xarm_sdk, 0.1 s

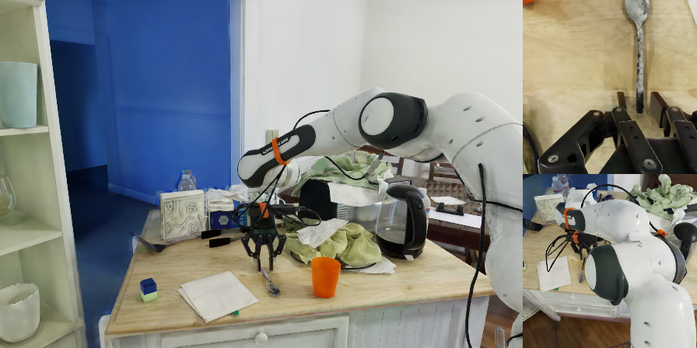R 612 -205 14, -27 28 -92, 70 71 1, 32. Camera 118 556 507, 54 -81 -23, -83 -56 2
arm.set_servo_cartesian([611.6, -204.7, 14.1, 179.2, -22.6, 135.9])
arm.set_gripper_position(315)

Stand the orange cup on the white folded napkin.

arm.set_servo_cartesian([610.9, -205.3, 17.5, 179.5, -22.4, 135.4])
arm.set_gripper_position(308)
